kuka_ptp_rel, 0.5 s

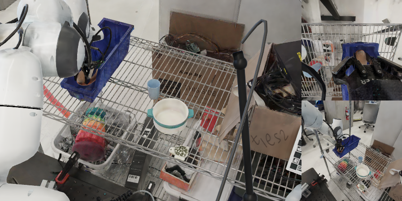R joints 22 52 4 -81 -3 129 22, 639 309 85, -7 0 -100, -7 100 0, 42. Camera -176 -396 1079, 61 32 -73, 45 -89 -1

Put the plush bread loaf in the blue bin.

PTP_REL {A1 0.12, A2 0.33, A3 -0.10, A4 0.43, A5 -0.06, A6 -0.08, A7 0.21}
GRIP(61.3)
